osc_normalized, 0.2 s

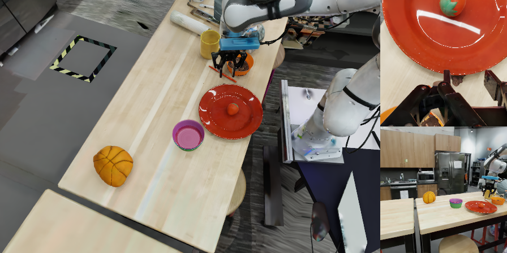R 384 -168 84, -2 42 -91, 98 17 6, 49. Camera 481 494 904, 4 -45 -89, -100 -7 -1

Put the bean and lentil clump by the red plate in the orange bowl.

[-0.016, -0.071, -0.011, 0.031, 0.018, -0.001, -0.10]
